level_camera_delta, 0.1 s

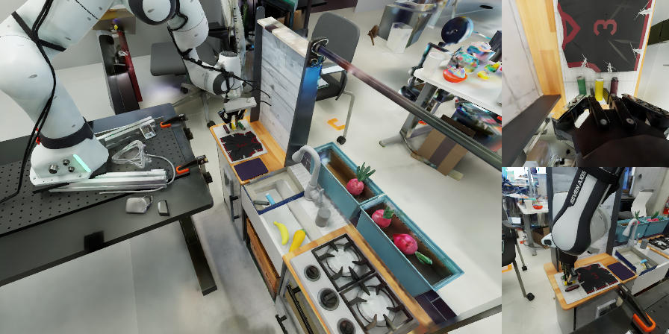R -85 789 994, 0 100 -1, -92 0 -39, 24. Camera 811, 0 74 68, 100 0 0

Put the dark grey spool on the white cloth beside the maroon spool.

R495486497500500500501
